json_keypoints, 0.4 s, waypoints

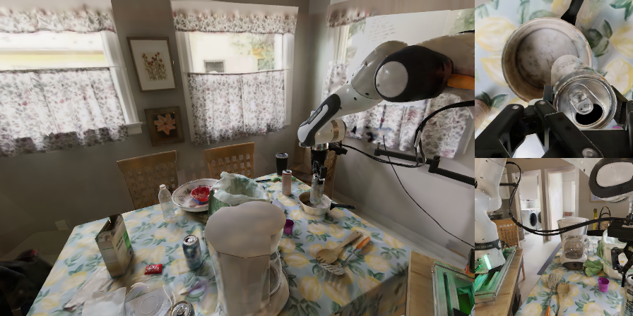R 508 -403 192, -4 -3 -100, -65 76 0, 57. Camera 228 477 663, 63 -69 -36, -75 -66 -7
{"arm": {"points": [512.9, -399.2, 311.8, 532.6, -432.6, 191.9, 482.6, -373.7, 192.1]}}

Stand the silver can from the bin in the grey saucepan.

{"arm": {"points": [520.5, -401.4, 292.6, 538.6, -437.1, 173.2, 489.1, -379.0, 172.8]}}
